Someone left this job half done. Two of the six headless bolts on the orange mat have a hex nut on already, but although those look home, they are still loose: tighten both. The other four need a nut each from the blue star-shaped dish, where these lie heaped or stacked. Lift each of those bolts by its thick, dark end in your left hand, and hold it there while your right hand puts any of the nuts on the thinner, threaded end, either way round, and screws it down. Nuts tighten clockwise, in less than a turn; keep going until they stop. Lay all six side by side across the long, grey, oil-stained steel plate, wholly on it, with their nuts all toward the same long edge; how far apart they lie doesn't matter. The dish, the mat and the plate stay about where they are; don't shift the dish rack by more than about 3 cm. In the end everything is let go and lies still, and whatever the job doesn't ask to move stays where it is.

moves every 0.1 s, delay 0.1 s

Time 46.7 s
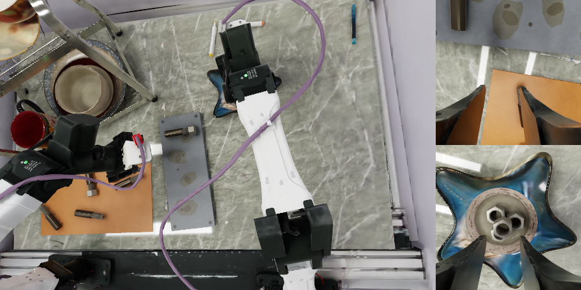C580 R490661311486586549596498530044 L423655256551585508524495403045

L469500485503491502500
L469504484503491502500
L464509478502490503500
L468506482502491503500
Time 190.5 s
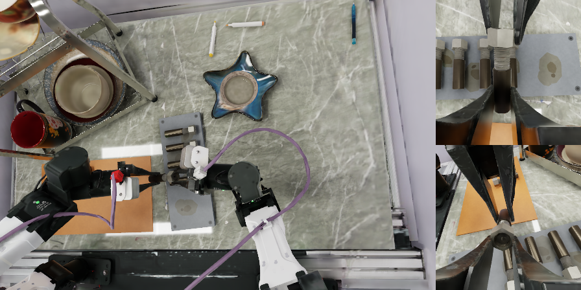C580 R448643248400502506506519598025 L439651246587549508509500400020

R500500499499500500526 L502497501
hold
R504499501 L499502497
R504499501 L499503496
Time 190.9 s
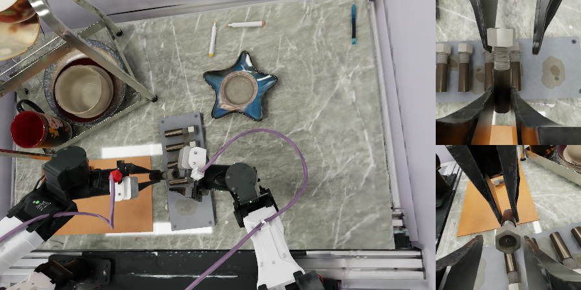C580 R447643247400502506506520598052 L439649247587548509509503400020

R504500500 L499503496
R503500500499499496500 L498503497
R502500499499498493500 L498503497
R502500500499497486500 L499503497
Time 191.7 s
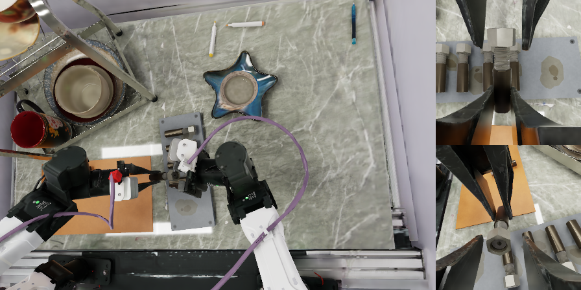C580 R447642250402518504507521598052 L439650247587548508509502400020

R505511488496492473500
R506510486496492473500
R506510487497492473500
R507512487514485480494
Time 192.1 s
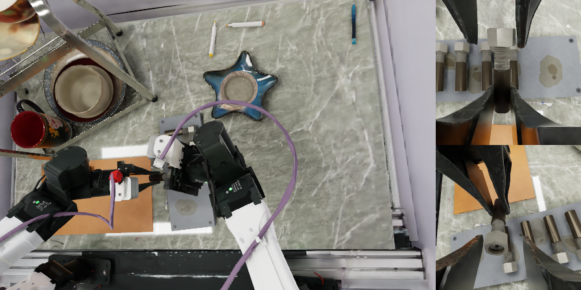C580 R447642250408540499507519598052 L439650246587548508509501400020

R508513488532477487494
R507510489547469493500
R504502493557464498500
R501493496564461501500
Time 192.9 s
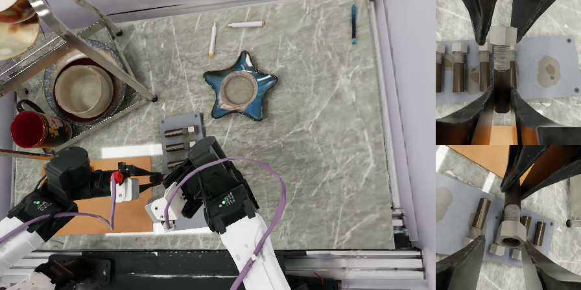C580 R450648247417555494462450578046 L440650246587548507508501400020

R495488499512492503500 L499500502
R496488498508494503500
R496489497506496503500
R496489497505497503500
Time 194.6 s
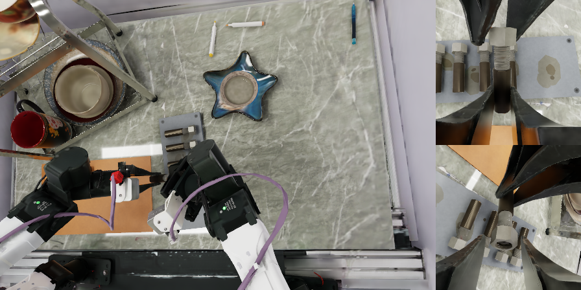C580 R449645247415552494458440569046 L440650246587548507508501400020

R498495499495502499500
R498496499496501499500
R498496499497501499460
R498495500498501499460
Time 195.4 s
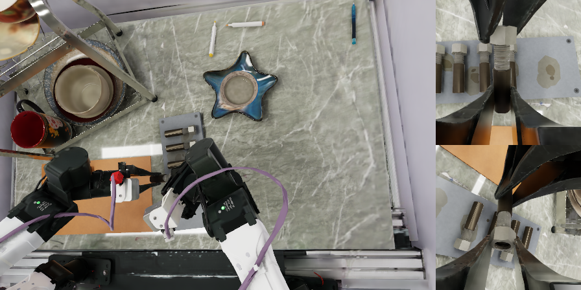C580 R449644246415553494460445573029 L440650246587548507507501400020

R497501499
R495502499
R493503499
R491504499
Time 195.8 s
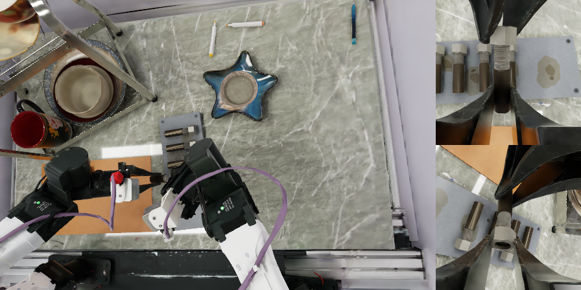C580 R449644246416553494460445574029 L440650246588548507507501400020

R492504499497501501490
R493503499494503501490
R493503499489506501490
R493502499485508501490
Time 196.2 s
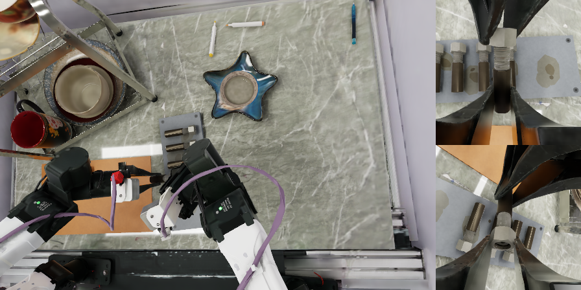C580 R448644246416554494462448577029 L440650245587548507508500400020

R493502499477512501490
R494502499471516501490
R494501497457525500490
R495501497445532500490 L502498500
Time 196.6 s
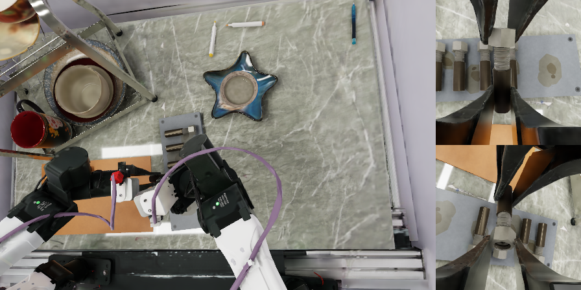C580 R448645247416554494472466590029 L439650246587549507508501400020

R496501497436538500490 L502498500
R496501496431541500490 L502498500
R496501496428543500490 L503498499
R496501495427543500490 L503498499
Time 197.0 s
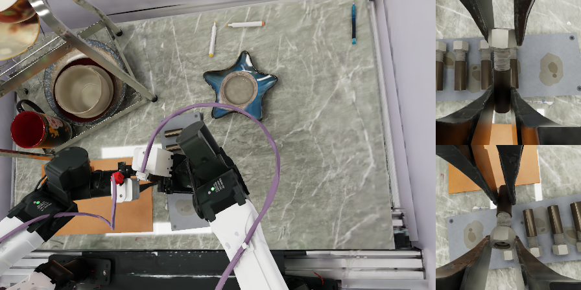C580 R448645247416554495507520598029 L439651246587549508508502400020

R497501495428542500490 L503498499
R497500495431541500490 L503498499
R498500496440536500490 L502498499
R498500497448531501490 L501498501
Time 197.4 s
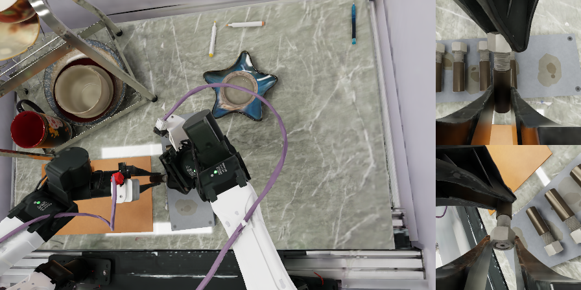C580 R447645247416554494542571557029 L439650246587549507507501400020

R498500497455526501490
R498501497459524502490
R498501496461522502490
R497501496462522502490
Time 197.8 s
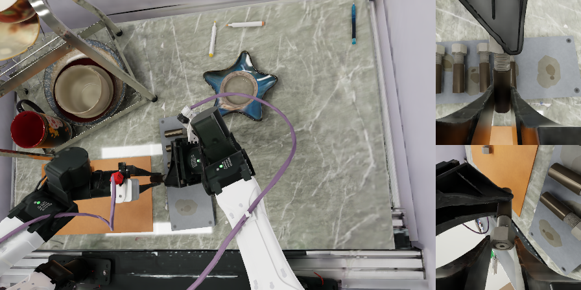C580 R447645247417555495554583509029 L440650246588548507507501400020

R497502496462521503490
R497502496462521503490
R497502496462521503490
R498501496462521503490
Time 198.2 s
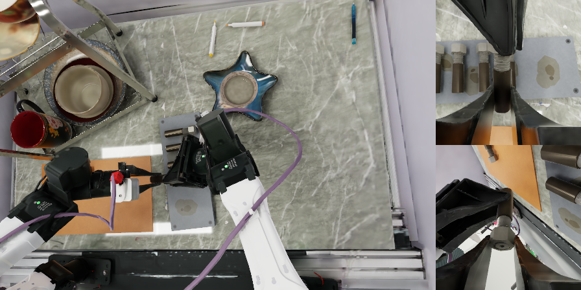C580 R447645247417555495554579470029 L440650245588548507508500400020

R498501497462521502490
R498501497462521502490
R500500500500500500490 L501499502
R500500500500500500490 L501498503504501499490
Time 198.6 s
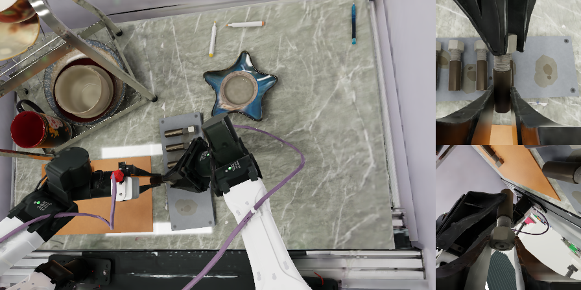C580 R447645247417555495546565439029 L439650245587549507509497400020

R500499500504497500490 L501498503505502499490
L501498502504502499490
R500500499496502501490 L501499502504502499490
R500500498491506501490 L501499501503502500490
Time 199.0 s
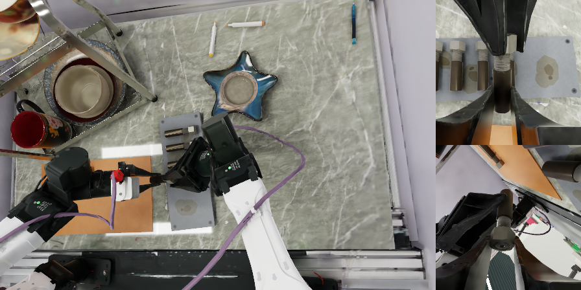C580 R447645247417556495547564439029 L439650245587548507509498400020

R500500498485509501490 L501499501503501500490
R500501498480512501490
R500500500500500500490
R500500500500500500490
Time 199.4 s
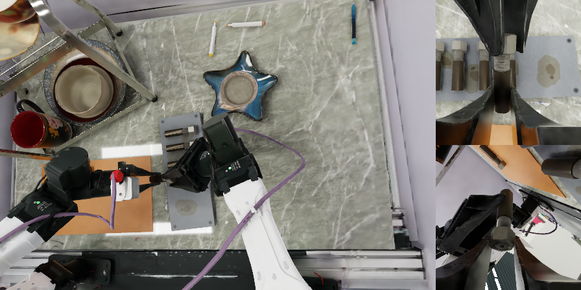C580 R447645247417556495544560433029 L439650246587549508509499400020

hold
hold
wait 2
R500500499501499500516
R500500499501499500516
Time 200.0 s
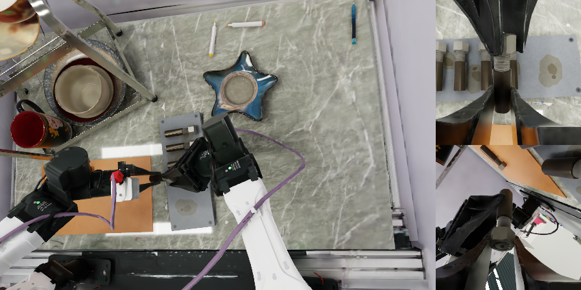C580 R447645247417556496544560433029 L439650246587549508509501400020

R500500499501499500515
L498502496497500500490
R503501503 L497504494495500501490
R503501503 L497505494495500501490
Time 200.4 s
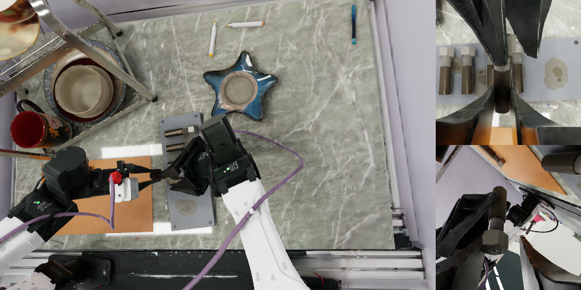C580 R446645246417556494545559433043 L440649248588547510508506401020

R503501503 L498505493495500501490
R512495503 L498504493495500501490
R521489503503500500500 L498504493495501501490
R525486501510496499500 L498504494496500501490
R525484500516492499500 L499503495496500501490
R520483496523488500500 L500501496
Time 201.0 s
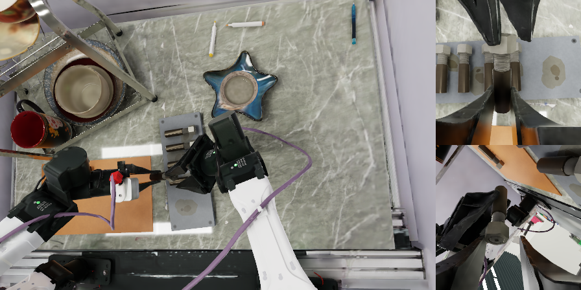C580 R451644248418557495546561436043 L440650247587548509508503400020

R517484495526485500500 L500501497
R517488494526485499500 L500500499
R518489496527485499500
R518489496528485499500
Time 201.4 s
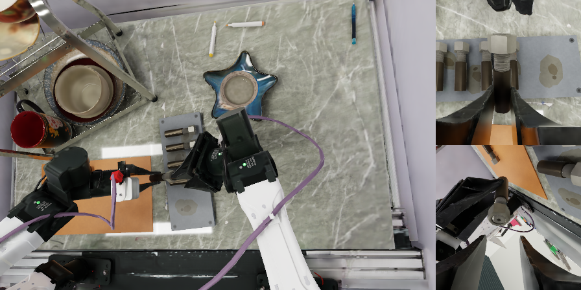C580 R456641247418557497553573457043 L439650246587549508509501400020

R518490496528485499500
R518489497529485499500 L504500494500501502490
R518490497529485499500 L507501489500500504490
R518490497529485499500 L511502484500499510490
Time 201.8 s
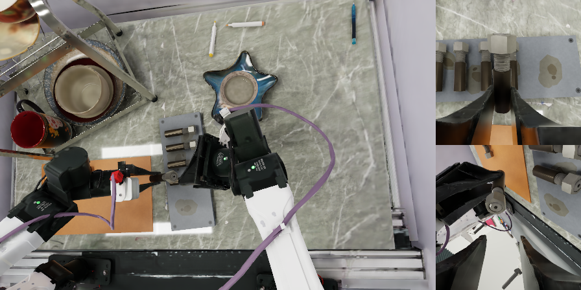C580 R460639246418557499557581484043 L440650246587549507508501400020

R518491497529485499500 L513502482500497515490
R518491496528484499500 L512502484501495519490
R517492496528484499500 L511500489502493521490
R517492495528484499500 L510502493503492522490
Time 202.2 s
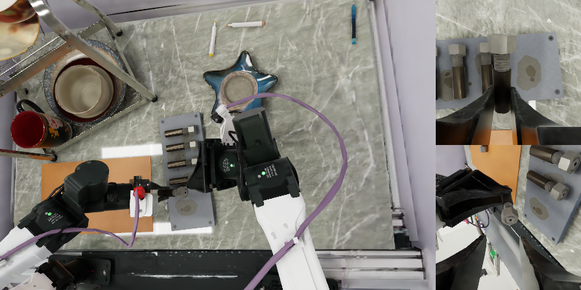C580 R465637246418557503557581513043 L445653236581559501504497400020

R517492496528484499500 L509508494503491523490
R517491495528484500500 L505518497502490525490
R517493494528484500500 L502528500502490526490
R517494494526485500500 L497532505502490525490
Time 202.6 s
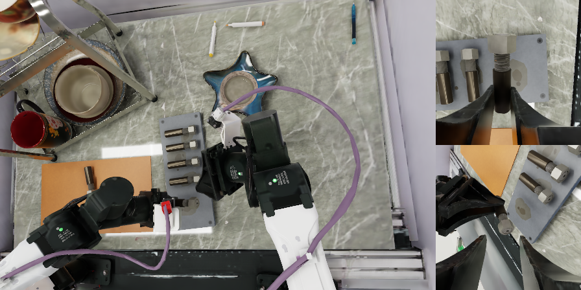C580 R470636246418556506553574542043 L451654230569573502505497400020

R516496493524486500500 L495530509503491523490
R511499492516490500500 L495518513504493516490
R510501491511493500500 L496514515505494511490
R510501491506495500500 L497511515505495507490
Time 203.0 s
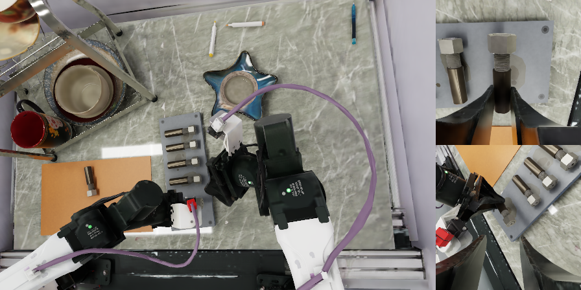C580 R474633246417554508547562563043 L450663228554584501509496401020

R510500492505496500500 L498512513505496505490
R508500493503497501500 L499511512504497504490
R505499493 L499511512505497504490
R502499494 L500512512505497503490
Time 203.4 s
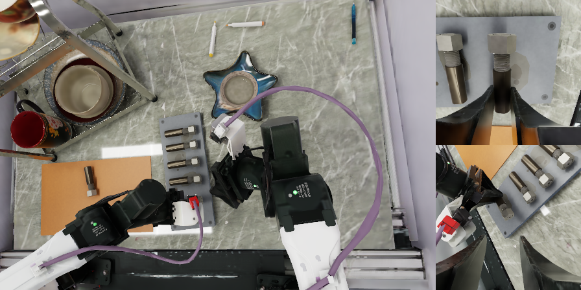C580 R476634246417555508545558568043 L449665229551586502511496401020

R501499494 L500514512505497503490
R501499495 L499516512505497503490
R501499495 L497517511504497503490
R501499495 L496515510504497503490
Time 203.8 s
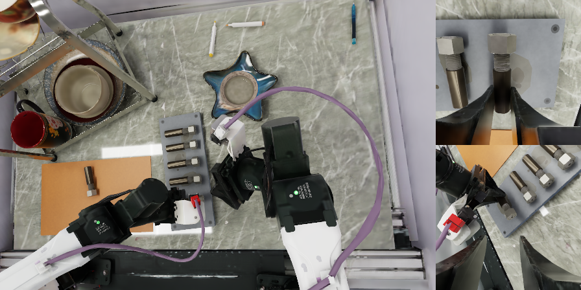C580 R476634245416554508544557569043 L450666229552586503511496401020

R501500496 L497511511505497503490
R501501498 L498509510505498503490
L499508510505498503490
L498508510504498503490
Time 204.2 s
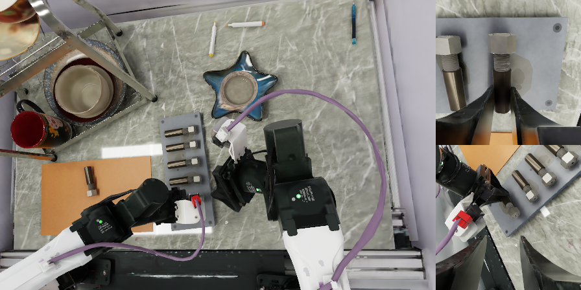C580 R477633244416553508543558569043 L450668229552585503511496401020

L497508510504498503490
L497507509504498503490
L498504506503499502490
L499501504
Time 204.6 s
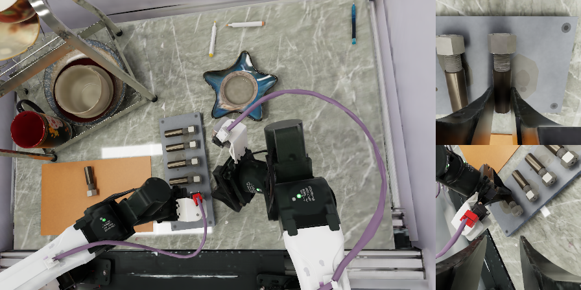C580 R477633244416553508543558569043 L449670231550587505512499401020

hold
hold
hold
hold
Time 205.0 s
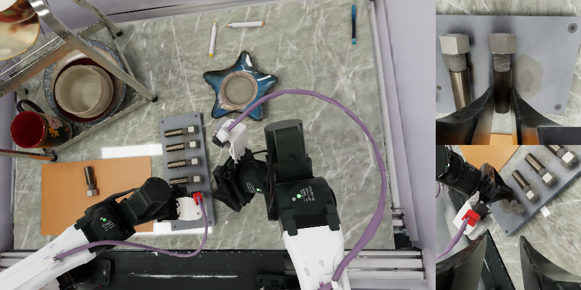C580 R477633244416553508543558569043 L449670231549587507513500401020

L500500499500500500519
L500500499500500500519
L500500499500500500518
L498501498
L497502497
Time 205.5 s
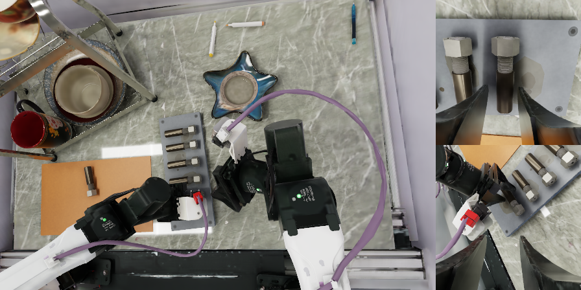C580 R477633244416553508543558569043 L450669232550586508513501401038

L497502497
L497502498
L496500498
L496498498
L495490497
L493482497
L489466498499500501507
L488450500500499500507
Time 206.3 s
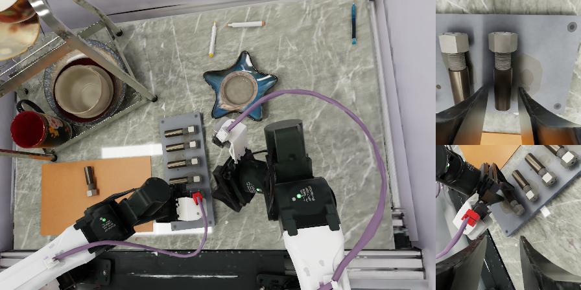C580 R477633244416553508543558569043 L448669231549587506513500401039

L480446506502491498505
L470451510503484497500
L470470507501485499500
L466486507500480501500
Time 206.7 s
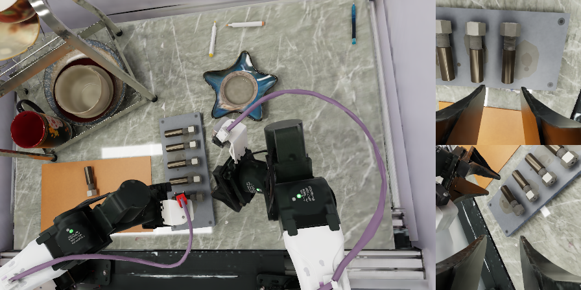C580 R477633244416553508543558569043 L444655233552585513519503402044

L464498506499477502500
L459503507499473501500
L458497511501470499500
L461493515503469497500
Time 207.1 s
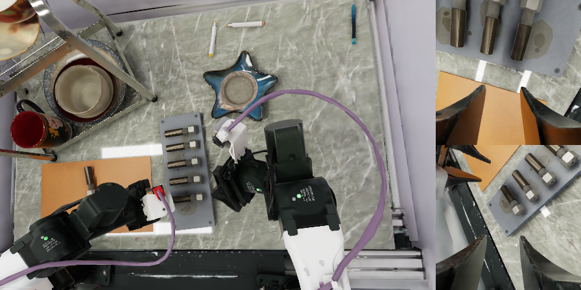C580 R477633244416553508543558569043 L434654233547586521537503407044

L464494517504468496500
L465497518504468496500
L465498518504468496500
L465497518505468495500
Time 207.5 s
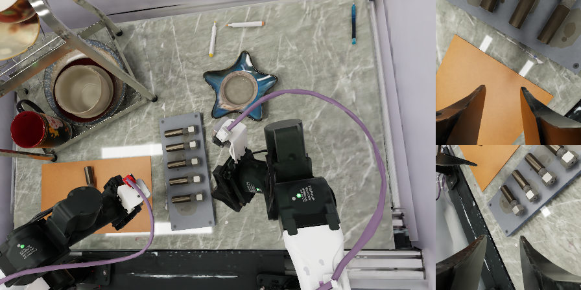C580 R477633244416553508543558569043 L422654236540585535560505420044

L465497519505469495500
L464497518505469495500
L464497519505469495500
L464498518506468496500
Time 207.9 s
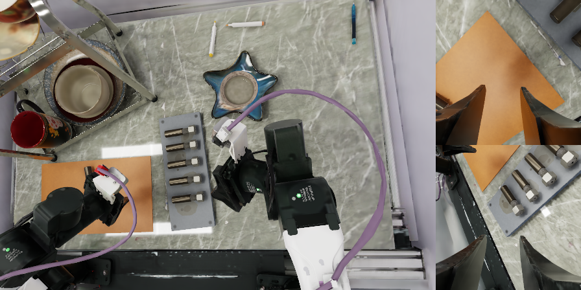C580 R477633244416553508543558569043 L411654239531583547580505440044

L464498518506468496500
L463497518506468496500
L462497518506468496500
L461497518506468496500
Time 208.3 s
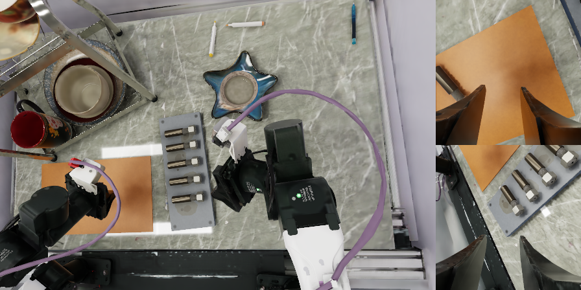C580 R477633244416553508543558569043 L400655242518581557593505464044

L462498517506469496500
L461499517506469496500
L461500516507469496500
L460501516507469497500
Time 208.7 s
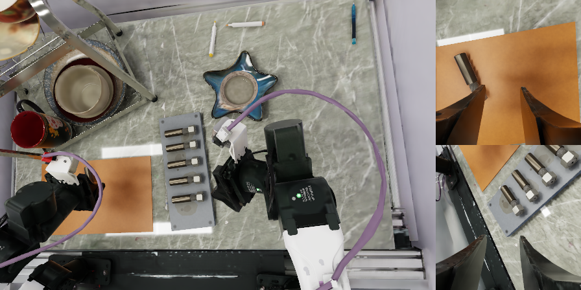C580 R477633244416553508543558569043 L389656245503579561600504491044

L462502516507471497500
L471500514506477498500
L477504512506483498500
L482508511504488499500
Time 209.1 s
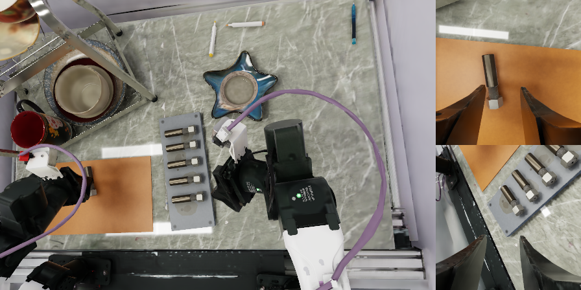C580 R477633244416553508543558569043 L379657247490577563599502514044

L482512509503490499500
L484510509503492500500
L488507509503493500500
L491504509504495500500
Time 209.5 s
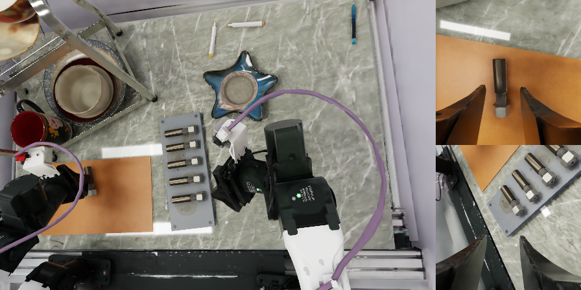C580 R477633244416553508543558569043 L375661248485576563598501522044

L493505508503496500500
L494507506503497500500
L496508505502497500500
L497507505502497500500
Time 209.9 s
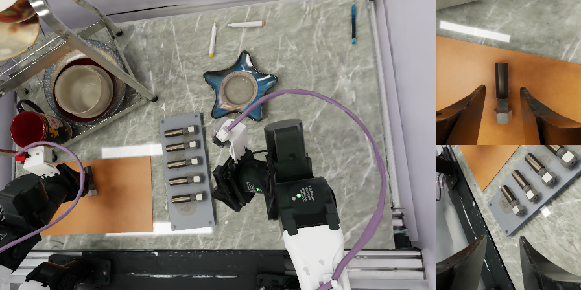C580 R477633244416553508543558569043 L374663249484575564597501524044

L497504505502497500500
L497501505502498500500
L496500504502498500500
L496500504
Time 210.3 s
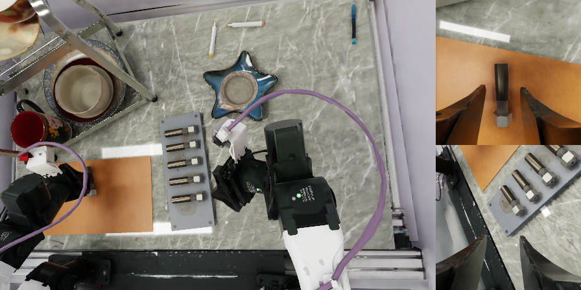C580 R477633244416553508543558569043 L374664249484575564597500524044

L496500503
L497500503
L498500502
hold
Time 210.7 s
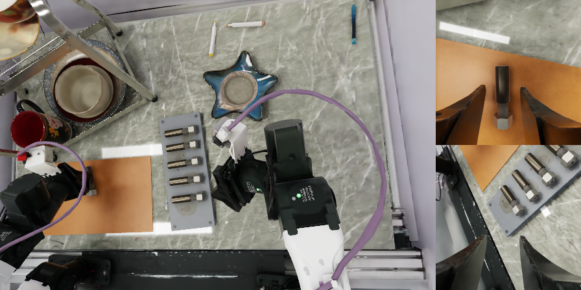C580 R477633244416553508543558569043 L373664250484575565597500525044

hold
hold
hold
L499508500
L500514500
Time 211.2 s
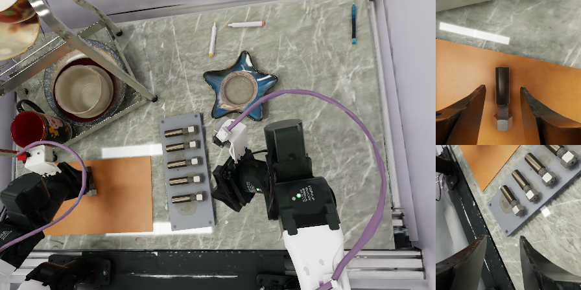C580 R477633244416553508543558569043 L373664250484574565597500525044

L500516500
L500513502501499500500
L501508505503499500500
L502506505503499500500
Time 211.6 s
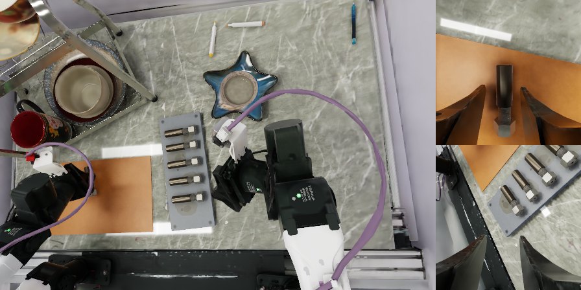C580 R477633244416553508543558569043 L373670249483576563597501525044

L502506504
L502506504
L503504503
L503504503
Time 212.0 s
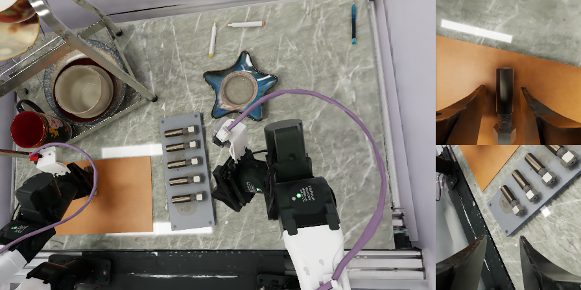C580 R477633244416553508543558569043 L372672249482575563597502526044

L503504502
L503502502
L503501501
L502501500
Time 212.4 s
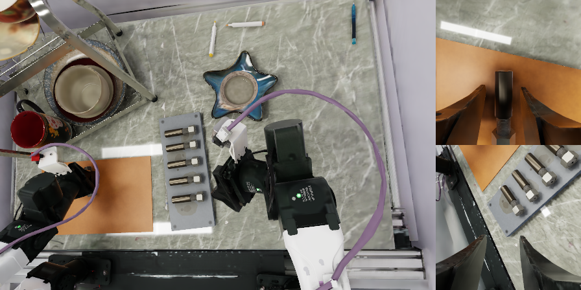C580 R477633244416553508543558569043 L372673250482574565597501526044

L502501499
L502501499
L502501499
L502501499500500499460
L502501499500499499460
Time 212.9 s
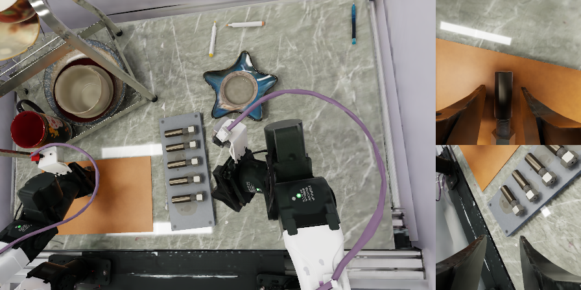C580 R477633244416553508543558569043 L372673250482574565597501526039

L501501499500500500468
L500502498499500500481
L500502499499500500481
L500501499499500500481
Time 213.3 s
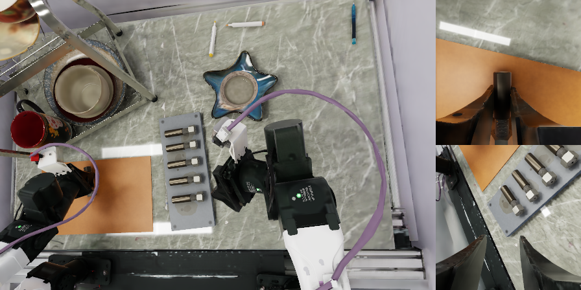C580 R477633244416553508543558569043 L372673250482574565596500527020

L500501499
L500501499
L500501499
L500501499
L500501499
L500501499
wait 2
L500493497
L500484496
L503472493499495500490
L506459492500490500490
L514455496503483500490
L518453502506477500490
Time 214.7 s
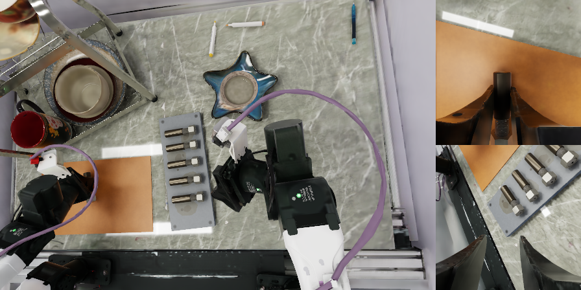C580 R477633244416553508543558569043 L374670246480578560595502530020

L520464501506473500490
L519473499505471501490
L516482498504470501490
L516484498505470501490
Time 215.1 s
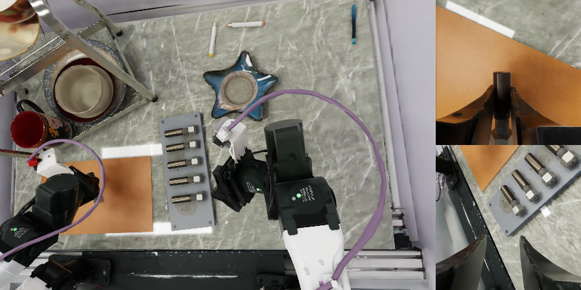C580 R477633244416553508543558569043 L384663245469578555589503546020

L516484500507470501490
L517485500508471502490
L518488500507471502490
L517491499507471502490
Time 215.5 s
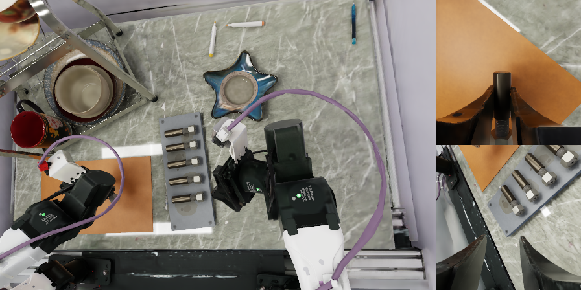C580 R477633244416553508543558569043 L392664244456578545575504566020

L515497498506472502490
L511501498506474503490
L504499498506479503490
L499499499505486503490
